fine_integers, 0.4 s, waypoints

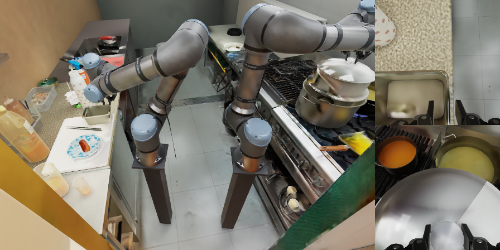R 398 -761 368, 32 -41 -85, -79 -61 0, 41. L 245 538 158, 27 18 -95, 26 -96 -11, 29. Camera -593 0 800, 72 7 -69, 7 -100 -2
39801,-76149,36802,25237,-12396,7156,4070,24470,53767,15778,-29364,-3617,-4391,2941

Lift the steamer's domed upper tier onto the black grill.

53833,-74605,37356,26499,-10246,7519,52,24475,53784,15801,-29371,-3619,-4388,2988
